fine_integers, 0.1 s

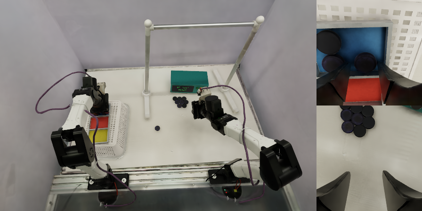R 339 -179 114, 77 24 -59, 30 -96 0, 50. L 342 343 127, 35 2 -94, 6 -100 0, 40. Camera -112 48 926, 52 -1 -86, -4 -100 -1
33948,-17925,11363,-26611,-4039,-13469,4984,34159,34304,12731,-30842,-909,-5560,3991

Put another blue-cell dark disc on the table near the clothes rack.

33951,-17923,11370,-26610,-4040,-13471,5030,34455,34329,12560,-30775,-895,-5753,3956
